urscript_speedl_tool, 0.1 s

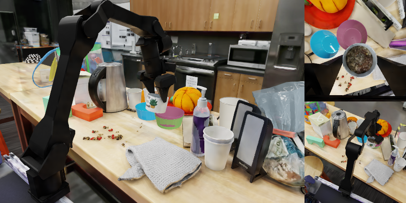R 20 221 691, 18 98 5, 47 -4 -88, 78. Camera 357, 0 33 94, 100 0 0

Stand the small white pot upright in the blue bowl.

speedl(in_tool([0.002, -0.002, 0.002, 0.04, 0.03, -0.02]), a=5)
rq_move(31)
